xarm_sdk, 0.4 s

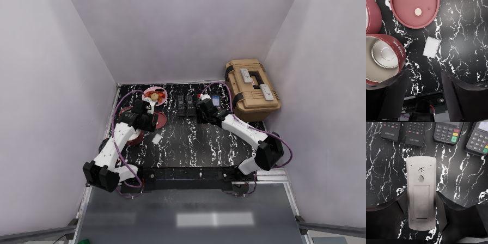R 312 -91 151, 63 17 -76, 25 -97 0, 49. L 239 227 181, 48 -12 -87, -26 -96 -1, 60. Camera -179 32 952, 50 0 -86, -1 -100 0
right.set_servo_cartesian([312.1, -91.0, 150.8, -180.0, -40.9, 14.6])
right.set_gripper_position(447)
left.set_servo_cartesian([239.5, 227.5, 180.9, -179.5, -29.8, -15.5])
left.set_gripper_position(553)

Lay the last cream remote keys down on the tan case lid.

right.set_servo_cartesian([328.5, -141.6, 198.3, -180.3, -41.5, 14.8])
right.set_gripper_position(34)
left.set_servo_cartesian([239.5, 227.5, 181.0, -179.5, -29.9, -15.5])
left.set_gripper_position(556)
